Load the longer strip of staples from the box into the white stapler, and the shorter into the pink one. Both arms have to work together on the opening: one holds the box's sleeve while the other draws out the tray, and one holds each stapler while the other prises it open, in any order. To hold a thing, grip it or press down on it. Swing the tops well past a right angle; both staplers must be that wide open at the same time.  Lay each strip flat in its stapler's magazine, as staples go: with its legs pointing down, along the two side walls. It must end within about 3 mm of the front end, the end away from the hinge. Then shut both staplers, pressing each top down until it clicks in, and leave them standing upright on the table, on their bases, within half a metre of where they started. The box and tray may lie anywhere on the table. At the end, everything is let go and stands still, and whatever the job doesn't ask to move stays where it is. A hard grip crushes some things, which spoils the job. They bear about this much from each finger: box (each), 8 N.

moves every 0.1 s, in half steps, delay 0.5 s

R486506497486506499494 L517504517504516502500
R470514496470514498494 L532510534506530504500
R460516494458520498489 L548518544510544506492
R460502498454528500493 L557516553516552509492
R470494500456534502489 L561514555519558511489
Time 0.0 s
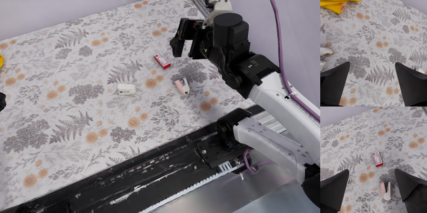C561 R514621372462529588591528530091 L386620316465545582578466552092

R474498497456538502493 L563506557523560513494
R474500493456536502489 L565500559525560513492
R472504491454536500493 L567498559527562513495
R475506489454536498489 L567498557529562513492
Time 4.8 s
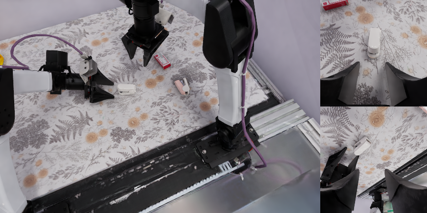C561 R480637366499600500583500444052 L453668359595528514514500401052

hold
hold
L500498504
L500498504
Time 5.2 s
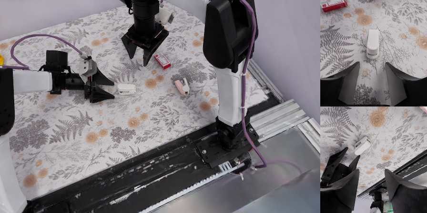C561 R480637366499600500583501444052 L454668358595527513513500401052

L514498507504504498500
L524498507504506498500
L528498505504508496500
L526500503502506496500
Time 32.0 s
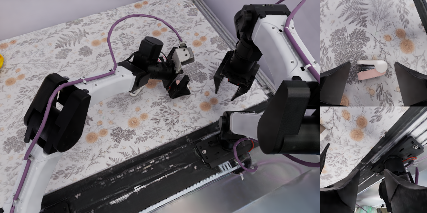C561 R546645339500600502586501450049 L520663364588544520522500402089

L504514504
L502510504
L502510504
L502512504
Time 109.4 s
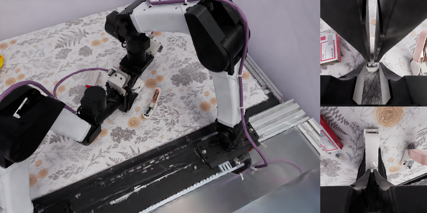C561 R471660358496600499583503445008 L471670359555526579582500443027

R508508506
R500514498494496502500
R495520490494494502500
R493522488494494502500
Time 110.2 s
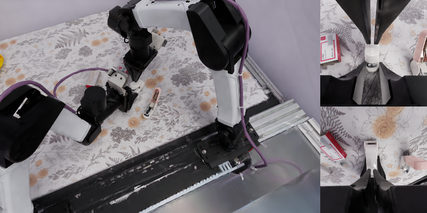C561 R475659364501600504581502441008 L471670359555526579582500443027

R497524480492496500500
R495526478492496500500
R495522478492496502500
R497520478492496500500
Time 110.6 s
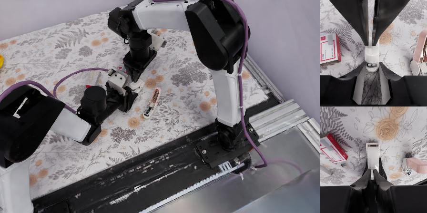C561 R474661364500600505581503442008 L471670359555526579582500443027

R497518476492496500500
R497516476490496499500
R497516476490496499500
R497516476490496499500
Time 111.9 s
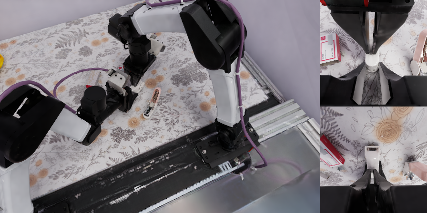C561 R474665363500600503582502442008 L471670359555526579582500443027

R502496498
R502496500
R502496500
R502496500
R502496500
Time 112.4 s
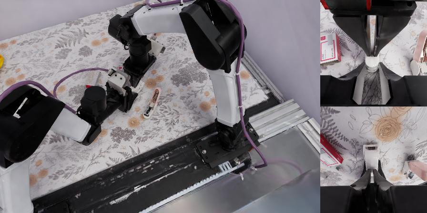C561 R474665362499600502582501442008 L471670359555526579582500443027

R502496500
R502496500
R502496500
R502496500
R502496500
R502496502
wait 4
L500500502500500500524
L500500502500500500524
L500500500500502500521
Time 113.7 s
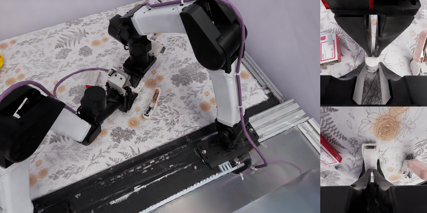C561 R474665361500600501582501443008 L471670359555526579582500443027

hold
hold
hold
hold
R500488504 L497492490
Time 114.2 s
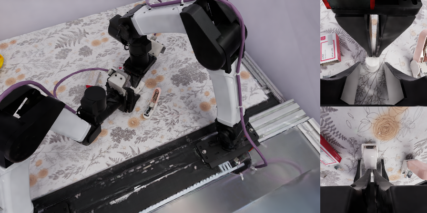C561 R474665361500600501582501443008 L471670359555526579582500443049

R502476506 L489484481
R502464506 L481478473
R501454510500502500500 L474472465
R511454517502498502506 L455476474502492500494
R519454523504492504506 L441482487502484500495
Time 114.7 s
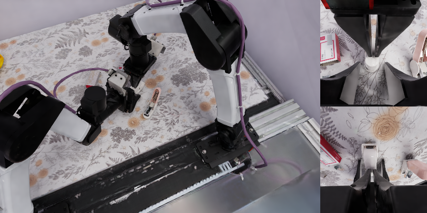C561 R474665361500600501582501443008 L471670359556526579582499443049

R539460526506484504518 L418490502504474498484
R554464533506478504514 L403488513506466496488
R557472531506474504510 L403484517508466496491
R563482525504472502506 L417484518508468494500
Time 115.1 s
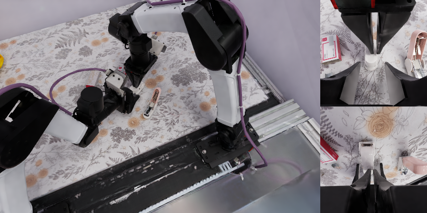C561 R475663360502600499583498444008 L471666356557524579581499442049

R559490519502470500505 L433486515508474494500
R553494517502472500500 L448492507506478494500
R545492516502476502500 L456500504504482496500
R537492516504480502500 L458508500502482498500
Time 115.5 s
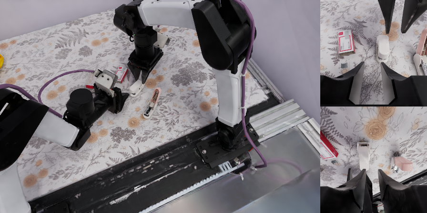C561 R481657363501600500586499449026 L461665356550523584586500449033

R525492513504486502500 L464514496498486498500
R513494511504492502500 L470526496496488500500
R506496508504496502500 L476536497494490500500
R504498508 L480542497494490500500
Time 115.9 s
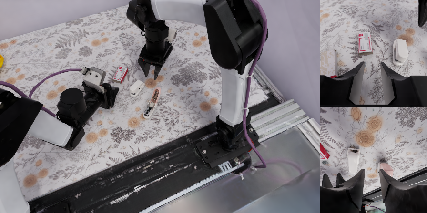C561 R490656365501600500592499460031 L453662360542518589591500457033

R504498508 L482546499492492500500
R501496510 L484542503494492500500
R501496510 L486530505496492500500
R499496510 L486520505498492500500
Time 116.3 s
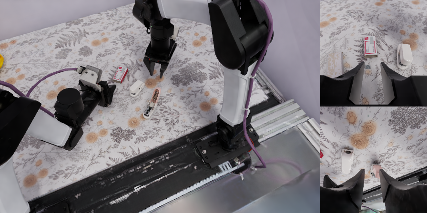C561 R493655366501600500595499467031 L451660361539514591592501460033

R498498508 L486514505498492500500
R496500506 L488510505500492498500
R496502506 L488510505498492498500
R498502504 L488512505498494500500
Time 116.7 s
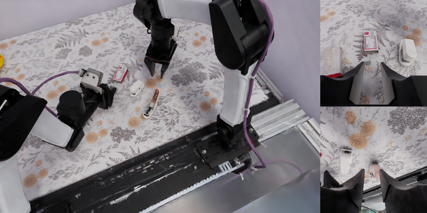C561 R494655366501600500595499468031 L451665361539516591592500461033

L488512503498494500500
L490510501
L492506502
hold
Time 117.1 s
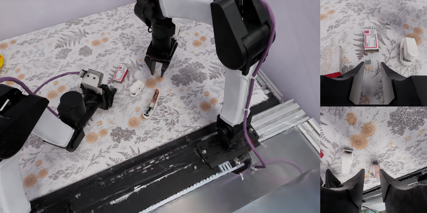C561 R494655366500600501595500468031 L451665361538516591592500461033

hold
hold
hold
hold
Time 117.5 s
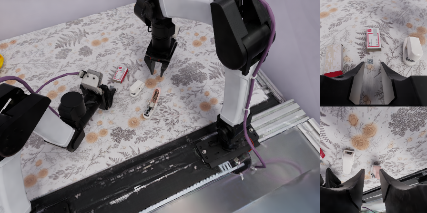C561 R494655367500600502595501468031 L450667361536517592593500464033

L504506504500498500500
L505510510
L507512512500496500500
L509514512
L509512510
L508506508
L510506508
L510506508
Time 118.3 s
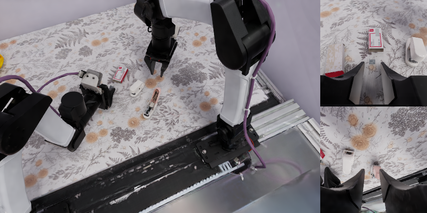C561 R494655367500600502595501468031 L449668363534517592594500465033

L512506507
L508506502
L508504498
L508504498
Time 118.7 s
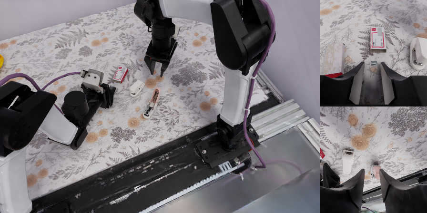C561 R494655367500600502595501468031 L449670364533517593594500467033

L508502498
L508502496
L506502498
L506502498
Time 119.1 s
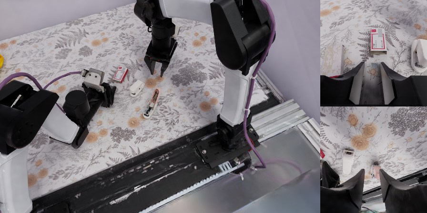C561 R494655367500600502595501468031 L449670366532516593594500467033

L506502498
L502502498
L500504498
hold
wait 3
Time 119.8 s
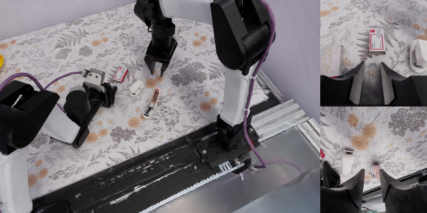C561 R494655367500600502595501468031 L450670366533516593594500467033

hold
L500502500498500500474
L500502500498500500474
L500502500498500500483
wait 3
L500502500498500500504
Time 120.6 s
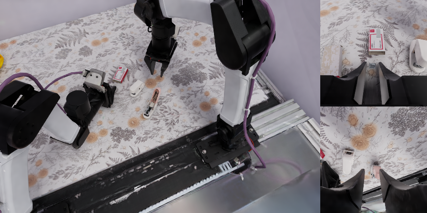C561 R494655367500600502595501468031 L450670366533516593594500467011

hold
hold
hold
hold
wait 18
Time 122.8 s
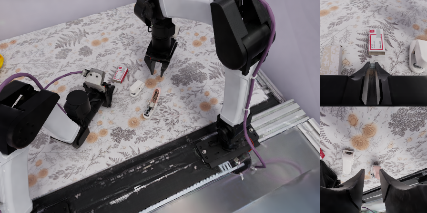C561 R494655367500600502595501468031 L450670366533516593594499467011

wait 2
L500494498
L500488498
L500482496496500502500
L500478494494500504500
L501480488482500507500
L501482484471502511500
L503484482463502514500
L505486484459504516500
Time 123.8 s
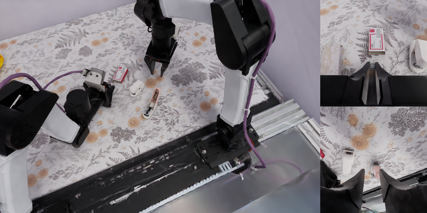C561 R494655367500600502595501468031 L450670366533518593594499467012

L505490486457504516500
L503496482455504518500
L501502476453504518500
L501502476451504518500
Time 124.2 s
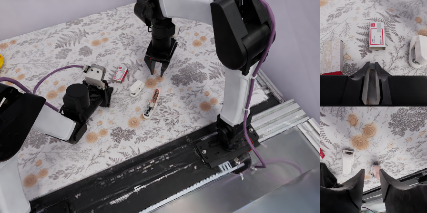C561 R494655367500600502595501468031 L449670363531532590595499468012

L503498476453504518500
L503494476453506518500
L501496474453506518500
L499504472451506518500
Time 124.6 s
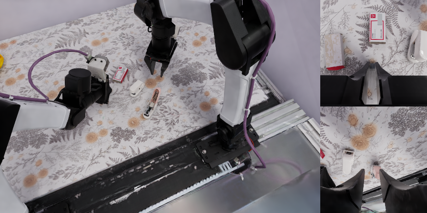C561 R494655367500600502595501468031 L448669361527554580595499469012

L498518468449506517500
L496532464445506519500
L494534460443506519500
L496526462445508519500
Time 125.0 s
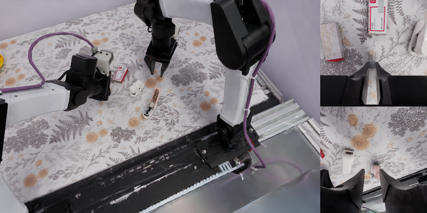C561 R494655367500600502595501468031 L448668358520576562595500469012

L496520464445508519500
L494518462445508519500
L494520462445508517500
L492522456443506519500
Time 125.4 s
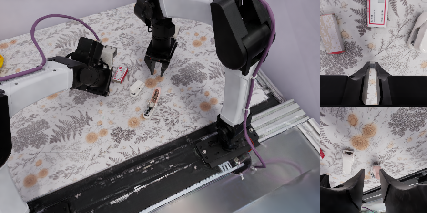C561 R494655367500600502595501468031 L447667355514588545595500470012

L492522456443506519500
L492520456441506519500
L492520460455506514500
L492522462467506510500
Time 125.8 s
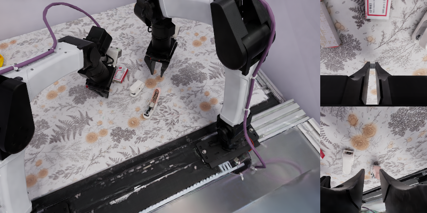C561 R494655367500600502595501468031 L447668353506597522595501470012

L492524464478506505500
L497524482488508501500
L502528494494508500500
L504528498496508500500
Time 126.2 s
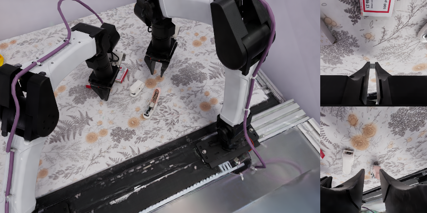C561 R494655367500600502595501468031 L447670351498600499595501470012

L504528498496506500500
L502528498496506500500
L502528498496506500500
L502528498496506500500
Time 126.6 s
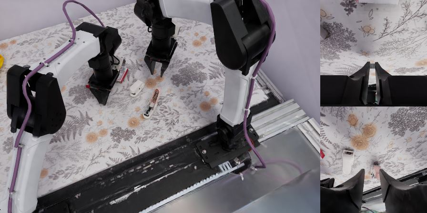C561 R494655367500600502595501468031 L445670347495599488595502469012

L502526500496506500500
L502520500
L502512502
L504502506
L504498506
L502498504
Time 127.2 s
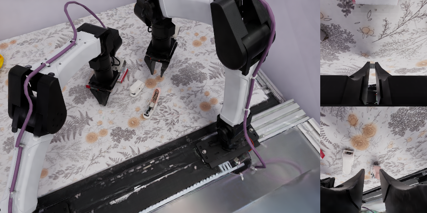C561 R494655367500600502595501468031 L445672346494599487595501468012

L502498502
L502498502
L502498502
L502498502
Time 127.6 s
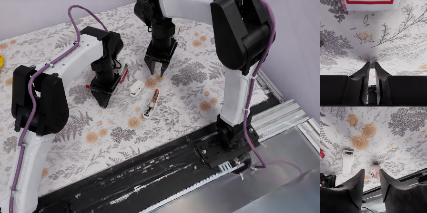C561 R494655367500600502595501468031 L445674346493599485594501466012

L502498502
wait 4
L502498502502498498521
L502498502502498498521
L502496502502498498517
L502496500
L502496500
L502496500
L502496500
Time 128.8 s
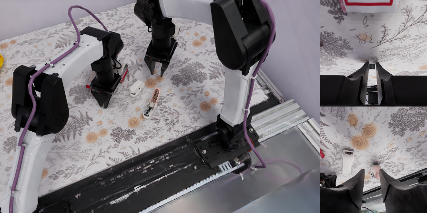C561 R494655367500600502595501468031 L445674346494599486594501466022

L502486500
L502476500
L500472500508498496500
L498468500516500497500
L496468502532500492500
L498468506545500488500
L503468524555498483500
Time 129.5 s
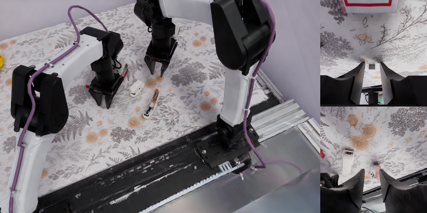C561 R494655367500600502595501468031 L446674346495599486594500466031

L512468547565498481500
L521470565567498479500
L521474567565498481500
L521470567565498481500
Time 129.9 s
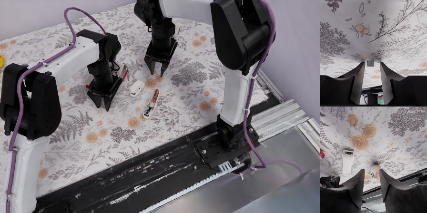C561 R494655367500600502595501468031 L445673342497599489594499466031

L521464565565500479500
L517458557567498479500
L515452553569498479500
L516450549569498479500
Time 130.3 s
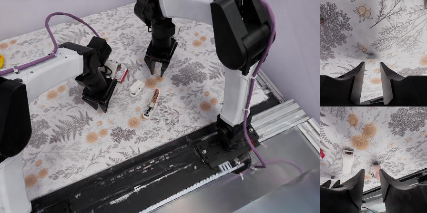C561 R494655367500600502595501468031 L444671342506599513594499466031

L516446549569498479500
L515442553571498478500
L513440553571496478500
L511434551573496478500
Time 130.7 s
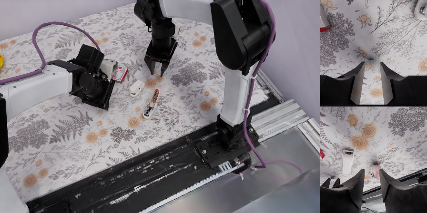C561 R494655367500600502595501468031 L445671343514592536594499466031

L511428551573496478500
L508434542573494478500
L502442534575494476500
L501458528563492481500
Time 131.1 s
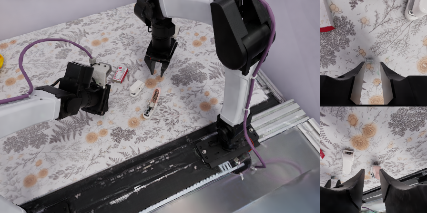C561 R494655367500600502595501468031 L445669343522579557594498465031

L500462530551492485500
L504464540541492488500
L502474536530492492500
L497486526522492495500
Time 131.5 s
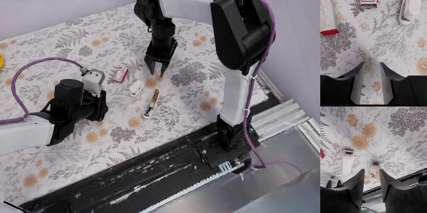C561 R494655367500600502595501468031 L446668342530561573593498464031

L495490524516492497500
L495494522514492497500
L495498522512492499500
L493506518510492499500
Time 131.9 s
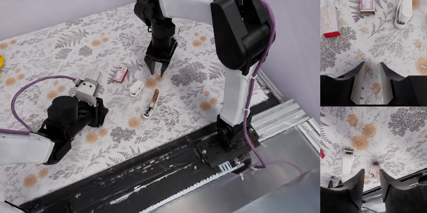C561 R494655367500600502595501468031 L446668341534545583593498463031

L493504518508492500500
L493498520508490500500
L493490520510490499500
L493490520510492499500
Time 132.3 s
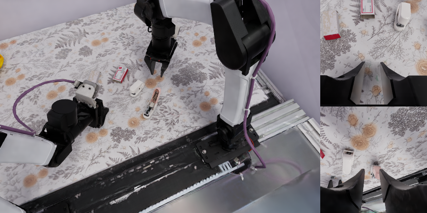C561 R494655367500600502595501468031 L446668342535540585593498463031

L493490520508492500500
L493494518506492500500
L493494518506492500500
L495492516506494500500
